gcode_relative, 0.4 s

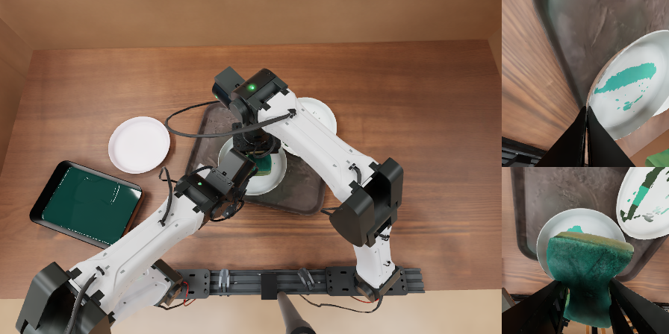R 312 24 155, 0 0 -100, 7 -100 0, 47. L 227 77 90, 27 -17 -95, 83 -46 32, 3. Camera 61 32 794, 31 1 -95, -2 -100 -1

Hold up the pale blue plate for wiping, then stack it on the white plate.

T1 G91 G1 X0.5 Y0.1 Z0.4 A0.0 B0.0 C0.0 S41.4
T2 G91 G1 X0.0 Y0.1 Z0.3 A0.2 B-0.2 C-0.3 S0.0
